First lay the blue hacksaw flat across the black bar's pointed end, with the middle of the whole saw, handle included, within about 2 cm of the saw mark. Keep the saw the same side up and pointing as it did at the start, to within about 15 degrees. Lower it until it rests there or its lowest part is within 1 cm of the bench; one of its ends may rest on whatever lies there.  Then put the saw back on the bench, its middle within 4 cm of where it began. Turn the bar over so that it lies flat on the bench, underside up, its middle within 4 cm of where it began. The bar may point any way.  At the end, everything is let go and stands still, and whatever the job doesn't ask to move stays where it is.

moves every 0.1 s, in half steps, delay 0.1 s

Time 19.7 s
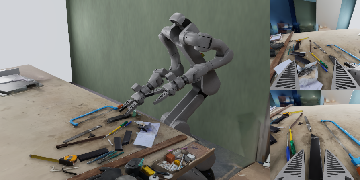C519 R477692682429556456447500585067e591642784 L521656654414538468465500594119e665602728

R495520507
R496518505
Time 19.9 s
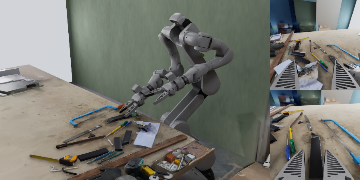C519 R477693683429556456447500585067e591642785 L521656654414538468465500594119e665602728

R497518503e488508510
R496516505e487508512
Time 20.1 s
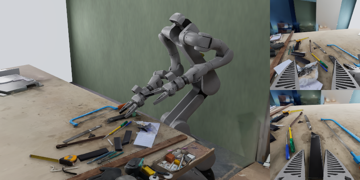C519 R478695683430556456447500585067e590642785 L521656654414538468465500594119e665602728

R493512506
R499512504
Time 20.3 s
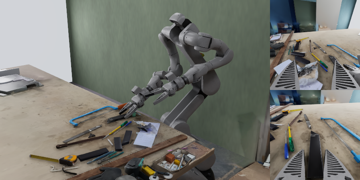C519 R477696683429556456447500585067e589643786 L521656654414538468465500594119e665602728

R499510504
R499508504
